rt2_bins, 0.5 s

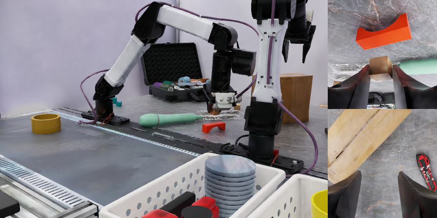R 371 -227 234, 55 12 -82, 20 -98 0, 49. L 155 -63 71, 11 13 -99, -74 67 0, 29. Camera -809 -694 339, 73 64 -23, 66 -75 0

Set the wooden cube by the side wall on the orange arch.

0 128 128 128 128 128 128 110 128 128 128 127 128 128 255
